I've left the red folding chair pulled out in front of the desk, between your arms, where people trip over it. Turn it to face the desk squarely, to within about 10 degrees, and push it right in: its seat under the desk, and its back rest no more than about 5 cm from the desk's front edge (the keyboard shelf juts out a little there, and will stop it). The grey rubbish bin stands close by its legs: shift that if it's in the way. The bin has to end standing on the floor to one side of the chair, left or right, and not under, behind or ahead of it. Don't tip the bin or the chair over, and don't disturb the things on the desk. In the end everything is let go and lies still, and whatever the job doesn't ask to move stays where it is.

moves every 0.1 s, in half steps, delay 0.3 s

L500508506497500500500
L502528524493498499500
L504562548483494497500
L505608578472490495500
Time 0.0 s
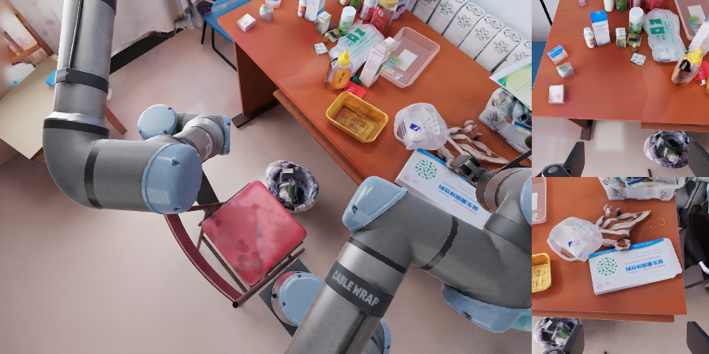C569 R601641300536586535567502425088 L483642436536588533565502424088

L507658602460484492500
L507708616448480491500
L506756617438474490500
L504710588449480492500
L501742574443476492500
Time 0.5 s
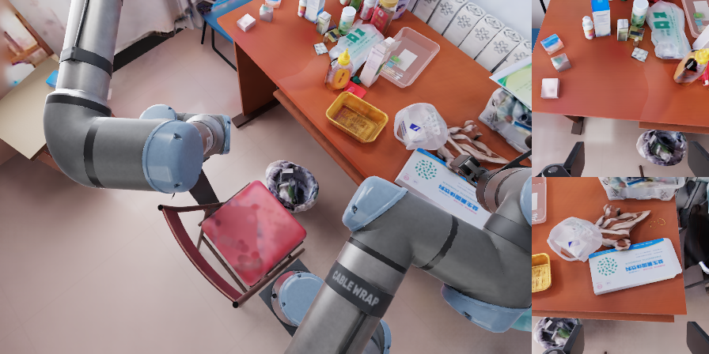C569 R601641300536586535567502425088 L484653445536590525568493427088

L499772552438472492500
L499722535449478492500
L497758514440474492500
L498784484435470492500
L498730479446476495500
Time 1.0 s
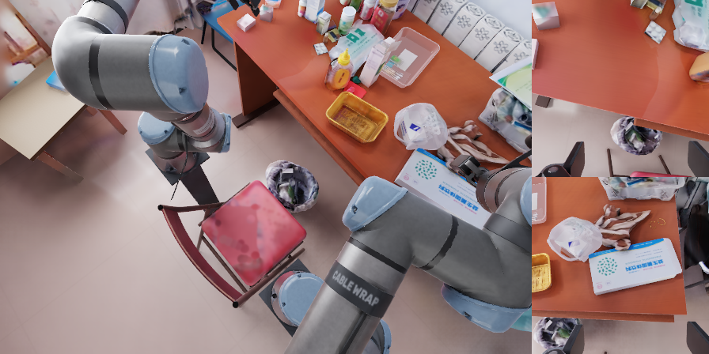C569 R601641300536586535567502425088 L484689459539592502575470442088

L498754451438472495500
L500764419432470495500
L500710425445476497500
L503720397439472497500
L507714370436472497500
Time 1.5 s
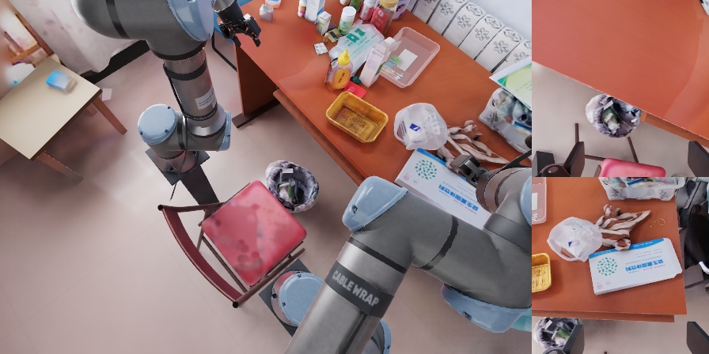C569 R601641300536586535567502425088 L484727458543588480581453465088

L509714344432470498500
L508662368446476498500
L511646360448476499500
L511622360450478499500
L513608360452478501500
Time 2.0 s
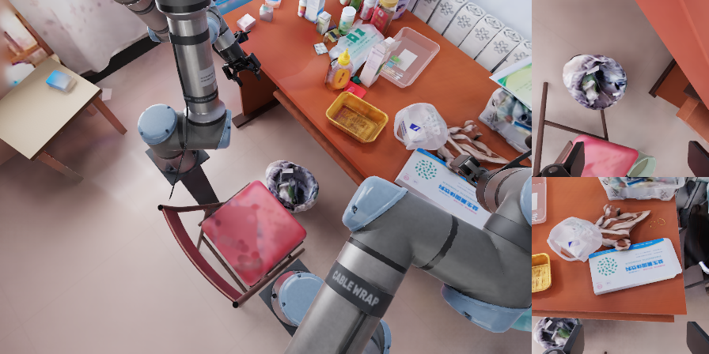C569 R601641300536586535567502425088 L485761443549577459583444494088

L512588373458482501500
L511562399467486499500
L507538432477490500500
L505522457487494499500
L504510476493498499500
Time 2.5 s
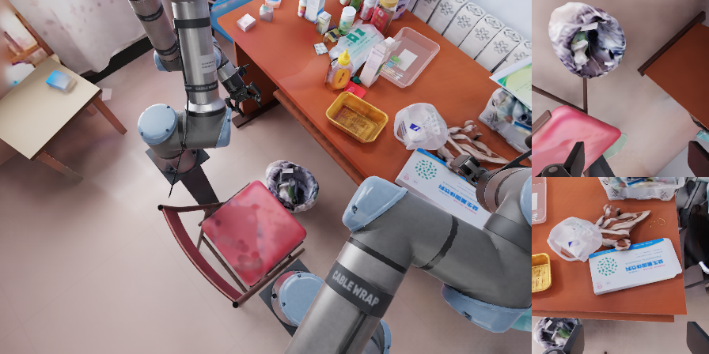C569 R601641300536586535567502425088 L486779423554565447582446517088

L501506487
L500502492
L500502494
L500500494
hold
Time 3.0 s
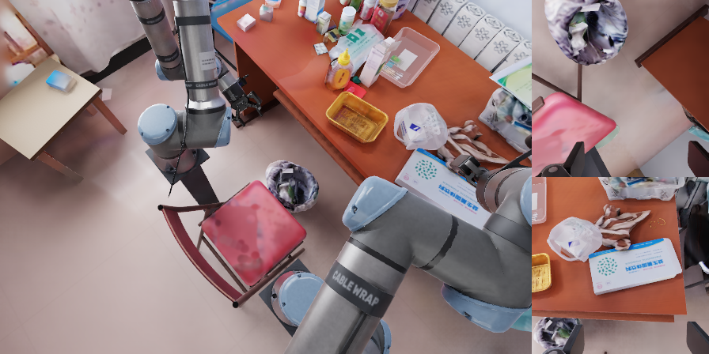C569 R601641300536586535567502425088 L487783417556561444581447523088

hold
hold
hold
hold
hold
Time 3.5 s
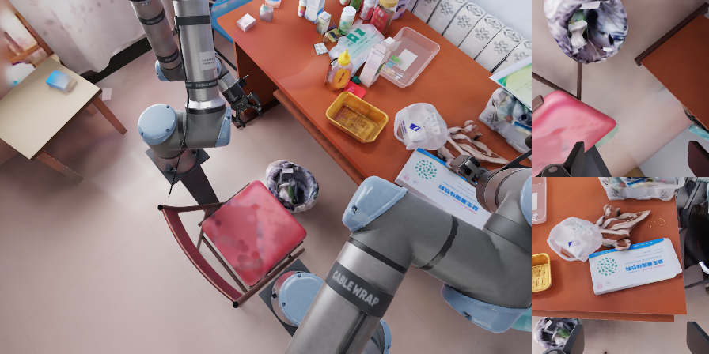C569 R601641300536586535567502425088 L487783416556561444581447523088

L501512504500500503500
L509542508502506510500
L520592511506514520500
L534652516510522530500
L551712513518528539500
L568762502525532546500
L558716498522526538500
L568742479526526539500
L573760456533524538500
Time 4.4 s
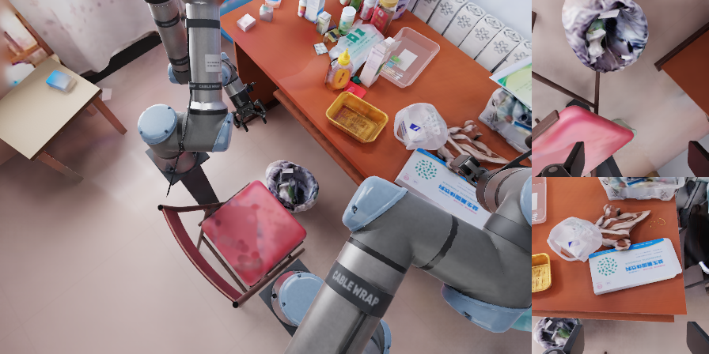C569 R601641300536586535567502425088 L490799416544568442588456515088

L559710462527520529500
L560728441532518528500
L555730426534518525500
L550730412537516522500
L540710407536514518500
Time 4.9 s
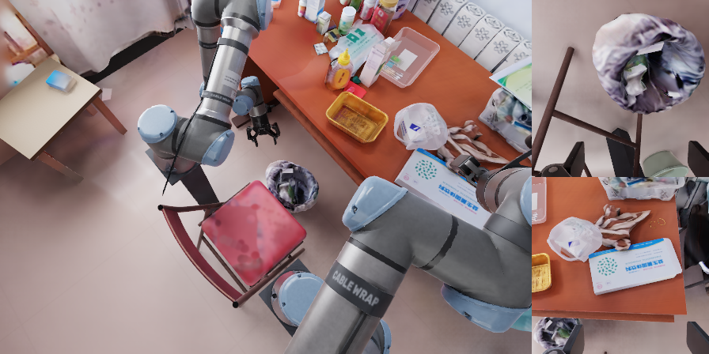C569 R601641300536586535567502425088 L500835412521582447597474498088

L527664423530510512500
L518608447520506508500
L509564470513504504500
L507534487507502501500
L506518497
